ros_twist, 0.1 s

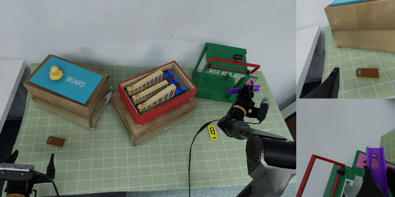R 453 -468 193, 79 -60 -14, -34 -23 -91, 23. L 174 310 160, 93 7 -37, -2 -98 -22, 100. Camera 5 2 849, 51 -7 -86, 1 -100 9

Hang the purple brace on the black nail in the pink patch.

right_twist: {linear: {x: -0.004, y: 0.000, z: -0.006}, angular: {x: 0.00, y: 0.00, z: 0.00}}
right_gripper: {position: 0.013}
left_twist: {linear: {x: 0.000, y: 0.000, z: 0.000}, angular: {x: 0.00, y: 0.00, z: 0.00}}
left_gripper: {position: 0.100}
